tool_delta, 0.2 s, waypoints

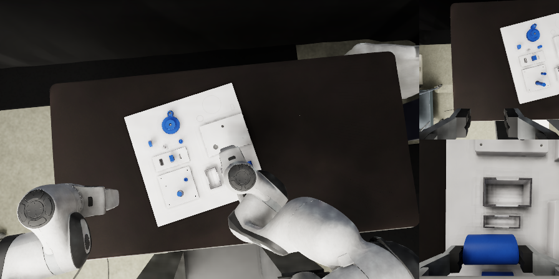R 87 1230 3, 2 100 0, -34 0 94, 57. L -323 994 -54, -2 100 1, 100 2 7, 37. Camera 1285, 0 99 10, 100 0 0

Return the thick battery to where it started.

R504511512499502500490 L500500500500500500499
